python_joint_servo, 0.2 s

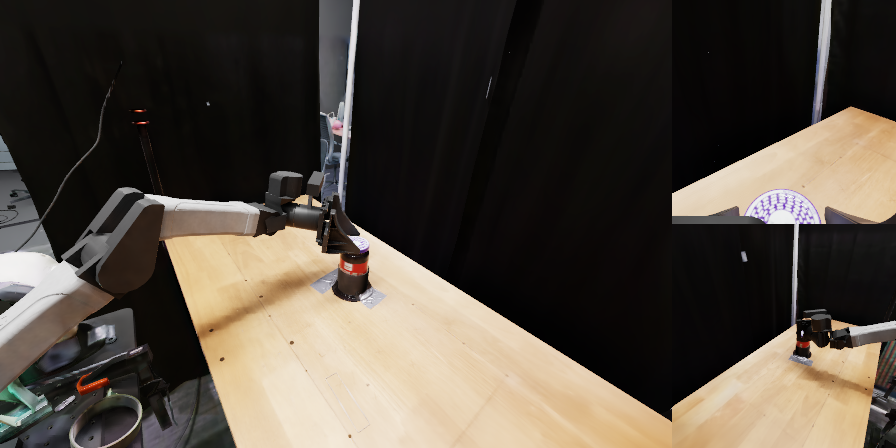R joints 22 154 132 11 58 8, 671 113 138, 80 -60 -10, -60 -80 2, 74. Camera 321 -329 480, 49 74 -47, 85 -53 5
arm.servo_j([0.375, 2.683, 2.308, 0.191, 1.010, 0.140])
arm.gripper.move(0.074)

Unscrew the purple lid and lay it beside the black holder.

arm.servo_j([0.370, 2.706, 2.335, 0.187, 1.007, 0.133])
